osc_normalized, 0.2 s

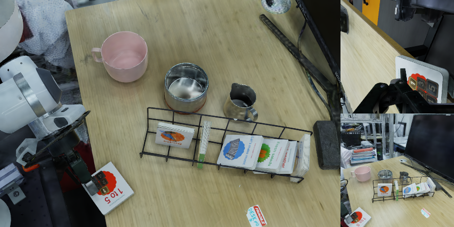R 258 -11 19, 17 -76 -62, -13 61 -78, 56. Camera 329 -344 957, 17 42 -89, 92 -38 0

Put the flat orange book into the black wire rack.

[0.007, -0.022, 0.103, 0.000, -0.003, 0.004, 0.07]
